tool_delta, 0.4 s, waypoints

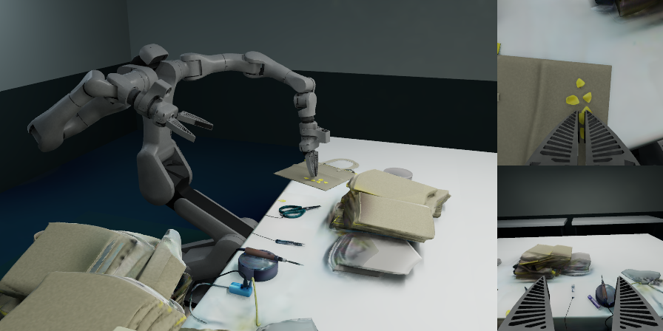R -152 423 1473, 87 38 -31, -35 3 -94, 119. L 294 771 1999, 14 99 -10, -61 0 -79, 9. Camera 808, 0 34 94, 100 0 0

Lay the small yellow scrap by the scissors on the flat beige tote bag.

L496488503500500500495
